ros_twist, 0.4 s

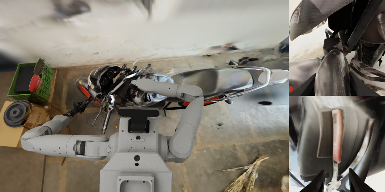R 515 31 1078, 24 -8 -97, 31 95 0, 33. L 400 534 938, 75 -59 -30, -63 -78 -3, 43. Camera -7 -21 2316, 34 -1 -94, 2 -100 1

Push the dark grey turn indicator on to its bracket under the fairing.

right_twist: {linear: {x: 0.000, y: 0.000, z: 0.000}, angular: {x: 0.00, y: 0.00, z: 0.00}}
right_gripper: {position: 0.034}
left_twist: {linear: {x: 0.017, y: -0.010, z: 0.000}, angular: {x: 0.00, y: 0.00, z: 0.00}}
left_gripper: {position: 0.000}
